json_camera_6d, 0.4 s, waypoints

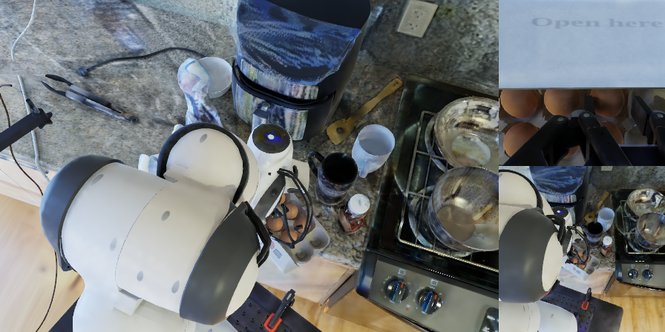R 34 97 1087, -1 43 90, -62 -71 34, 41. Camera 1040, 0 -43 -90
{"arm": {"position": [0.034, 0.097, 1.087], "rotation": [-0.784, 0.556, -0.276, -0.621, -0.708, 0.336], "gripper": 0.041}}

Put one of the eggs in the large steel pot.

{"arm": {"position": [0.035, 0.098, 1.089], "rotation": [-0.787, 0.558, -0.262, -0.617, -0.709, 0.341], "gripper": 0.041}}
